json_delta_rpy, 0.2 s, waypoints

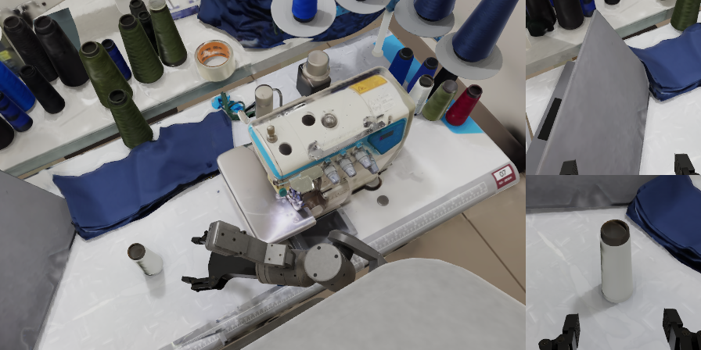R 331 82 128, 54 72 -44, 80 -60 0, 64. L 354 438 310, 73 -31 -61, -38 -93 2, 72. Camera 123 49 882, 36 -18 -91, -45 -89 0

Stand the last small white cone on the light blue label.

{"right": {"position": {"x": 21.7, "y": 27.8, "z": -5.9}, "rotation": {"roll": 0.5, "pitch": -0.5, "yaw": 0.0}, "grip": 0.89}}
